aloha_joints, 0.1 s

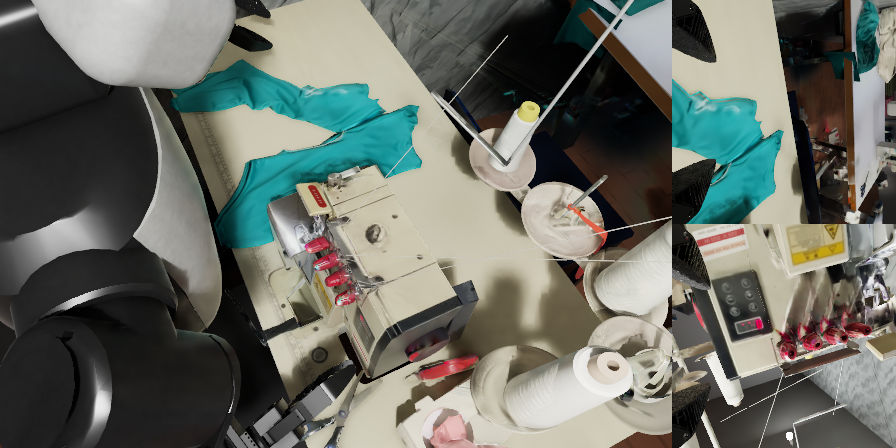R joints 58 -36 21 -118 63 12 -60, 203 -207 139, 97 16 20, -14 -29 95, 90. L joints 12 14 44 -131 -17 56 -80, 380 434 177, 75 -33 -57, -38 -93 4, 92. Camera 89 -356 834, 24 45 -86, 88 -48 0
[0.203, 0.250, 0.776, -2.292, -0.293, 0.971, -1.395, 1.00, 1.016, -0.635, 0.366, -2.051, 1.094, 0.212, -1.047, 0.98]

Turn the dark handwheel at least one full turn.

[0.203, 0.250, 0.776, -2.292, -0.293, 0.971, -1.395, 1.00, 1.029, -0.632, 0.350, -2.049, 1.118, 0.255, -1.032, 0.97]
